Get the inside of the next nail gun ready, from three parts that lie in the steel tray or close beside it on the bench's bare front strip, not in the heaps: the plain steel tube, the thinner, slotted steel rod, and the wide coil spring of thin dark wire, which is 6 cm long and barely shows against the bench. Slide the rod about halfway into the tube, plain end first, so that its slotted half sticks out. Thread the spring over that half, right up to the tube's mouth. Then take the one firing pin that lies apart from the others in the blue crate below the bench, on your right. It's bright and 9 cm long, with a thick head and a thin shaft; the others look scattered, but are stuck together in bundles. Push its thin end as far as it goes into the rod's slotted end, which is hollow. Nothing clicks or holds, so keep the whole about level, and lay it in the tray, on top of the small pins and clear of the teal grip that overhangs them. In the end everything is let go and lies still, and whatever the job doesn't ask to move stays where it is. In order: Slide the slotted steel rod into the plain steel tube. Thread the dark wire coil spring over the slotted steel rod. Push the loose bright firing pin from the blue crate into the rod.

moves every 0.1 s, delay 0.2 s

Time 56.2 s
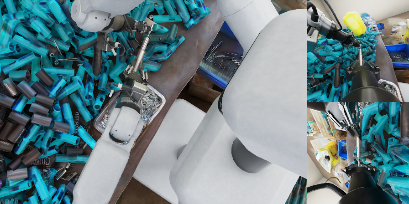C579 R499737362552582524417542537007e518606348 L489741335508554584591530472021e445695190

R499501497
hold
hold
hold
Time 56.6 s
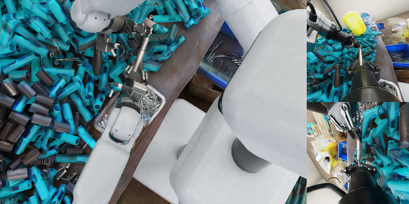C579 R499738360551583521417542536007e518606348 L489741335508554584591530472021e445695190

R499500500499500501524
R499500500500500501524
R500500500500500500519
R501500500500500500505
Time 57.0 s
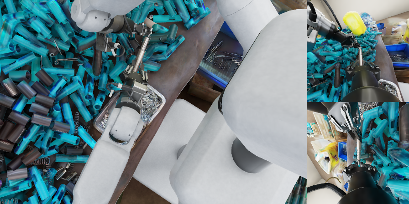C579 R499738360551584521416542535018e518606348 L489741335508554584591530472021e445695190

hold
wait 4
R497492503
R494484505
R492480507 L499501496504500499490
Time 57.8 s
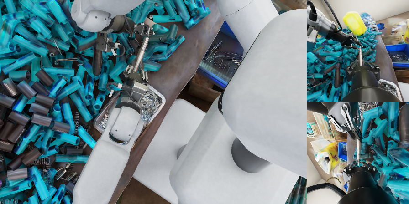C579 R499738360551584521416542535029e519606348 L489741335508554584591530472021e445695190

R491480507 L498502493507500498490e499491484
R492482506 L495511479502502497490e497483475
R493484506 L493514470499505497490
R494487505 L489513466498506497490
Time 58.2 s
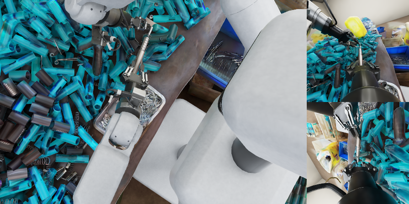C579 R497730362551584521416542535029e520602347 L489740333510548587592530473021e445693185

R494489504 L490513464497507497490
R496492503 L489513464496508498490
R497494502 L488513465496507498490
R498496501 L487513465497507498490e508485472
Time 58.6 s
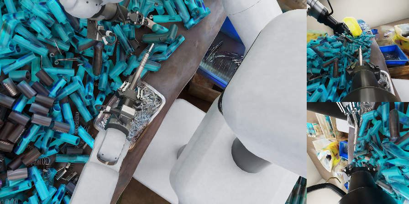C579 R494725363551584521416542535029e522600346 L487745318523549584589524462021e446684172

R498498501 L489514464497507497490e509487474
L487514464496506497490
Re496498495 L488513464496506497490
Re496498495 L488513465497507497490
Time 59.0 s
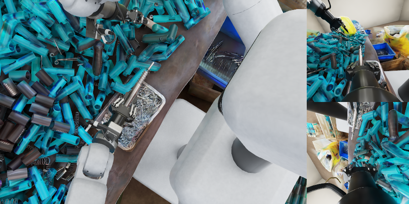C579 R494724363551584521416542536029e522600346 L484749306533550580586520452021e448678163

L488514465496507497490
L488516469495505499490
L490517474495504500490e506498491
L494518482494503502490e504502496
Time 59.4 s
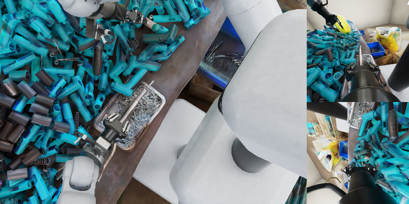C579 R494724363551584521416542535029e521599345 L481754291544552573580514442021e450673157

L496518490493501504490
L498516496493500504490
L501514499494500504490
L502514499495500504490
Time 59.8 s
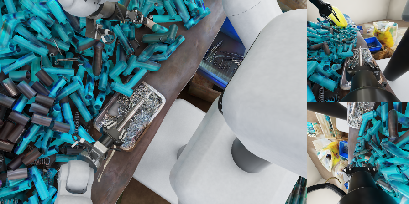C579 R494724363551584521416542535029e521599345 L479760286544560567578513438021e451673156

L502513499495500503490
L501510499495500502490
L500507499496500502490
L501504498
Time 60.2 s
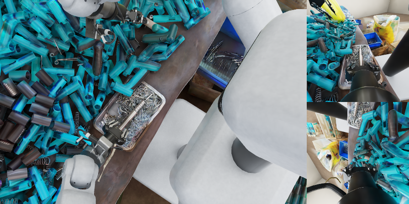C579 R494724363551584521416542535029e521599344 L479765286540566563577513437021e450675158

L502502498
L500502498
L500502498
L500502498
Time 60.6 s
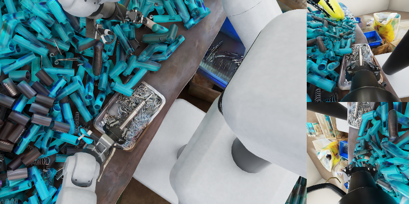C579 R494724363551584521416542535029e521599344 L480766286540568561577512437021e449675159

L500502498
L500502498
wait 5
L500500500500499500515
L500500500500500500515
L500500500500500500513
hold
hold
hold
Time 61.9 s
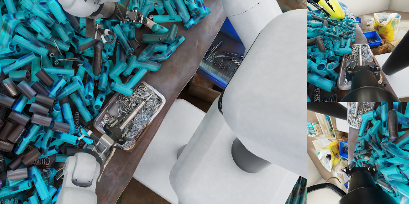C579 R494724363551584521416542535029e521599344 L480766286540568561577512437035e449675159

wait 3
L498493497
L496486495
L489472488
L482462481
L475461476
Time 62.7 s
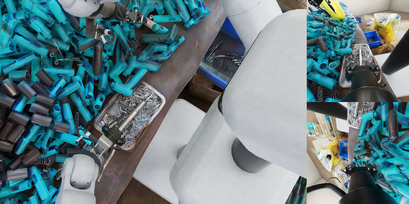C579 R494724363551584521416542535029e521599344 L479763284540569561577511437035e450672157

L474463474
L479474480
L486482488
L496491495
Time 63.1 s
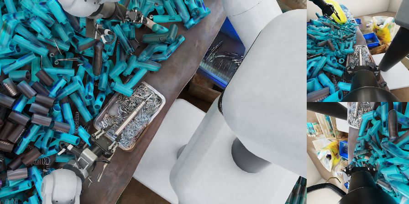C579 R494724363551584521416542535029e521599344 L470749273539569561577511437035e455662148

L498496499
L501498500
L501498500
L502498501
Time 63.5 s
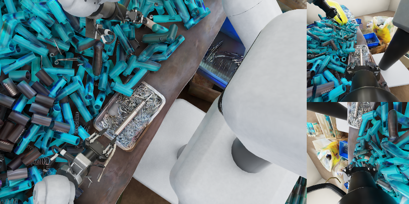C579 R494724363551584521416542535029e521599344 L467746271539569561577512438035e457659145

L501498501
hold
hold
hold
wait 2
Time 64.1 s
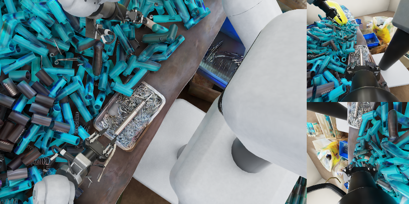C579 R494724363551584521416542535029e521599344 L467746271539569561577512437035e457659145

hold
hold
hold
hold
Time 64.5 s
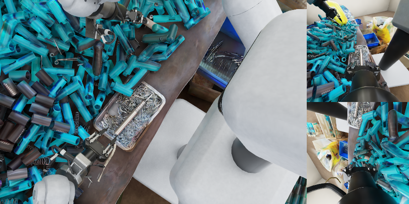C579 R494724363551584521416542535029e521599344 L467746271539569561577512437035e457659145

hold
hold
hold
hold
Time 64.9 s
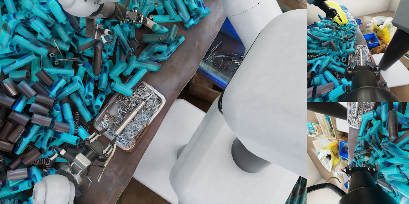C579 R494724363551584521416542535029e521599344 L467746271539569561577512437035e457659145

done
